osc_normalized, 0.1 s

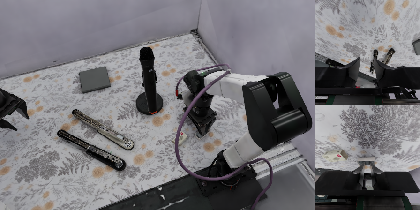R 180 -303 23, -1 1 -100, 26 -97 -1, 18. L 367 296 141, 11 11 -99, 71 -71 0, 46. Camera -124 -19 729, 55 -19 -82, -34 -94 -1

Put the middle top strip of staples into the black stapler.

[0.002, -0.001, 0.001, -0.001, 0.005, 0.000, 0.72, 0.000, 0.000, 0.000, 0.000, 0.000, 0.000, -0.03]
